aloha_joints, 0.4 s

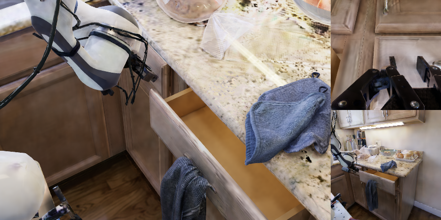R joints 71 41 -32 -115 -70 175 115, 497 428 -116, 59 4 -81, -8 100 -1, 36. Camera 114 -431 755, 30 60 -74, 89 -45 0
[1.242, 0.712, -0.561, -2.015, -1.227, 3.049, 2.009, 0.41]

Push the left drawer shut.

[1.168, 0.728, -0.500, -1.978, -1.177, 3.057, 1.917, 0.41]
